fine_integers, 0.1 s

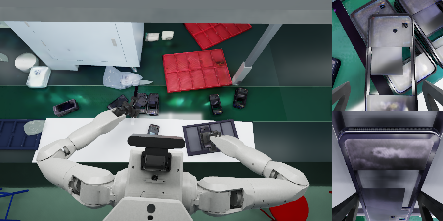R 371 -318 45, 25 5 -97, -21 98 0, 72. L 536 217 84, 51 -27 -81, -51 -86 -3, 89. Camera 21 -26 1413, 36 1 -93, 6 -100 2
37055,-31808,4475,-3032,28663,399,7233,53615,21684,8391,27693,-7742,8974,8913

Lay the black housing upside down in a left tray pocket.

36986,-31855,3620,-3034,28678,522,6234,53524,21566,7565,27694,-7745,9058,8970
